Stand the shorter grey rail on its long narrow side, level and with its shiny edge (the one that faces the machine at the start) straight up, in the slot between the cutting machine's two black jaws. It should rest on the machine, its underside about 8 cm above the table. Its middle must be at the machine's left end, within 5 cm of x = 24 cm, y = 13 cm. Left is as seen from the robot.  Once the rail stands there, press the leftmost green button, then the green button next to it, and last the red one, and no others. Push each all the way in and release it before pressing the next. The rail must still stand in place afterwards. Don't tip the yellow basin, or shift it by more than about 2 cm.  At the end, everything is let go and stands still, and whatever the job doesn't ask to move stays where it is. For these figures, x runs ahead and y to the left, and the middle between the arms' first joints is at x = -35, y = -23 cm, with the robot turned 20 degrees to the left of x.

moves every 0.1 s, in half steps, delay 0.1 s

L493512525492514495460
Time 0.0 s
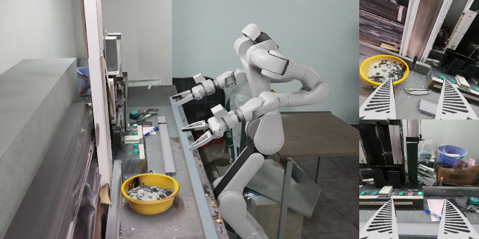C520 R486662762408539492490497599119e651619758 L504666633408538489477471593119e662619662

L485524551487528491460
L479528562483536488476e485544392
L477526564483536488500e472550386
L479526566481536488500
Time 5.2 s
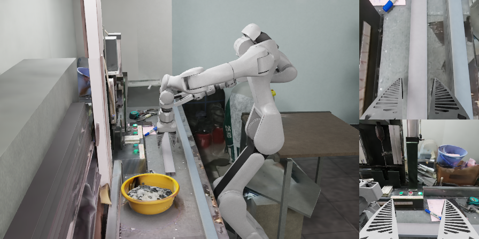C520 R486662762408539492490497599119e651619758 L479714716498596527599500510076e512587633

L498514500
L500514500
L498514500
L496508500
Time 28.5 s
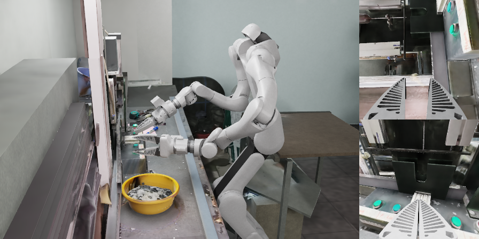C520 R437687706419552472467500594000e585660747 L445673636401501514500600495058e567611584

R493496566500512500500
R493496570498512502500
R493496566498512502500
R491496563500512500500
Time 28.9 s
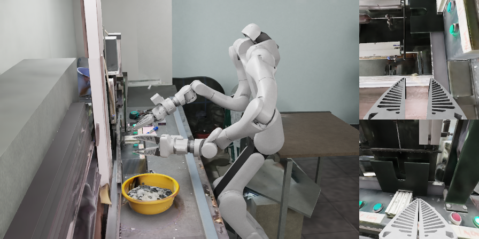C520 R435687720417552479475500597000e586660748 L445673636401501514500600495058e567611584

R489494567500512500500
R491496565500510502500
R492504555
R493512548
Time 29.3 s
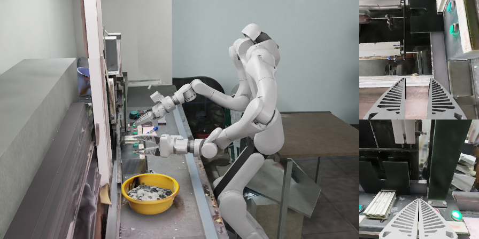C520 R433687735416552485483500598000e587660750 L445673636401501514500600495058e567611584

R494514542
R495512532
R495508526
R497502514
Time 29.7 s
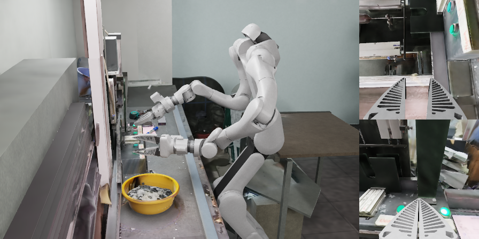C520 R432690741416552485483500598000e587661753 L445673636401501514500600495058e567611584

R499506506
R498510502
R500512502
R498508502
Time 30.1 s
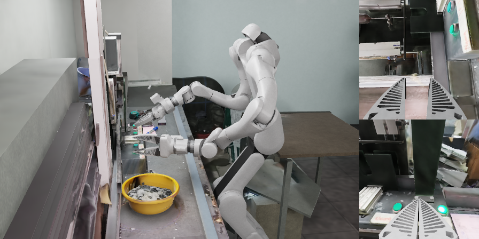C520 R432693743416552485483499598000e588661754 L445673636401501514500600495058e567611584

R498508502
R500508502
R500510502
R500508502
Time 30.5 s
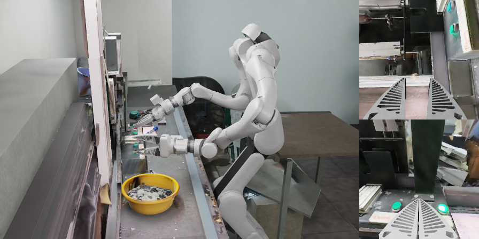C520 R431694743415551485482499598000e588661754 L445673636401501514500600495058e567611584

R502508502
R504508502
R504508502
R504508502
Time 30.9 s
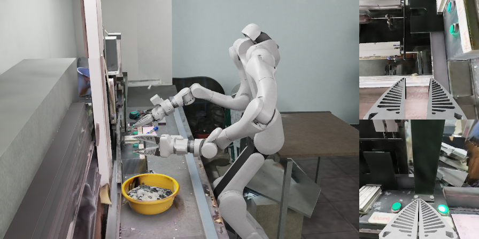C520 R431694743415551485482499598000e588661754 L445673636401501514500600495058e567611584

R504508502
R504508502
R504508502
R504508502
R504508502
R504508502
R504508502
R504508502
R504508502
R512472503500500498540
R520436504500500498540
R526424505500500500540
R532434505500500502525
R538444506500500500515
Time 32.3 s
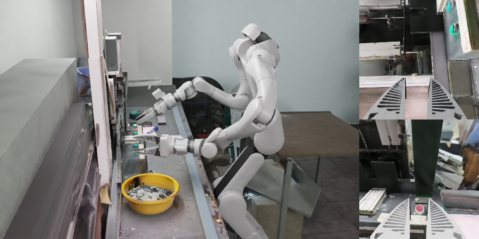C520 R436684744416552485482500598047e588661755 L445673636401501514500600495058e567611584

R539450508500500500506
R523466507
R508488503
hold
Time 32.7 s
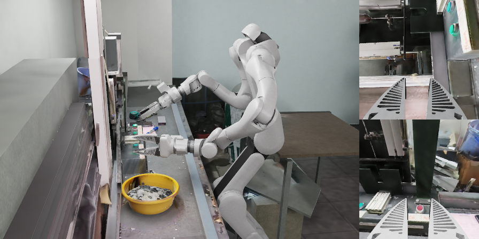C520 R442677744416552485483500598056e590660755 L445673636401501514500600495058e567611584

hold
hold
hold
hold
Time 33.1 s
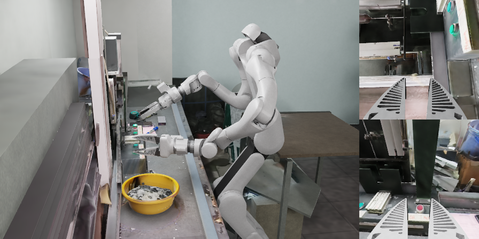C520 R442677744416552485482500598056e590660755 L445673636401501514500600495058e567611584

hold
hold
hold
hold
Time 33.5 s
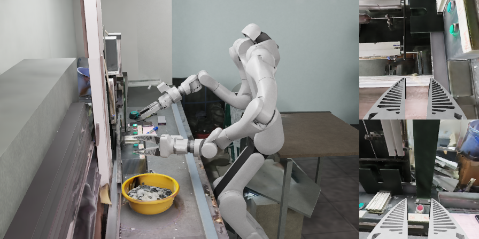C520 R442677744416552485482500598056e590660755 L445673636401501514500600495058e567611584

hold
hold
hold
hold
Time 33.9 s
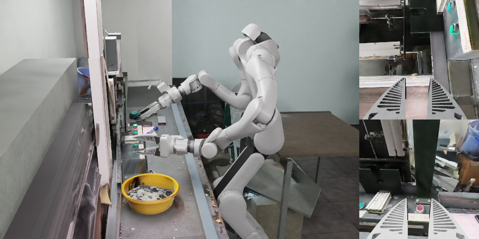C520 R442677744416552485482500598056e590660755 L445673636401501514500600495058e567611584

done
